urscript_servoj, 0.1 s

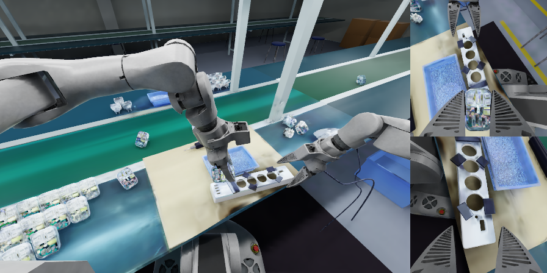R joints -64 -73 -20 -97 0 3 65, 320 -325 38, 18 37 -91, 96 12 24, 98. L joints -8 34 81 -124 -72 77 -6, 248 -69 156, 9 -34 -93, -100 -2 -9, 57. Base. Camera -108 23 631, 75 -1 -66, -1 -100 0
servoj([-1.1143, -1.2672, -0.3425, -1.6974, -0.0013, 0.0486, 1.1408]) # right
rq_move(46) # right
servoj([-0.1337, 0.5997, 1.4074, -2.1656, -1.2560, 1.3472, -0.1018]) # left
rq_move(135) # left
set_base([0.000, 0.000, 0.0000])

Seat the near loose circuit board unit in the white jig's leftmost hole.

servoj([-0.2953, 0.4651, 1.5846, -2.0028, -1.1589, 1.2136, -0.3274]) # left
rq_move(146) # left
set_base([0.000, 0.000, -0.0002])
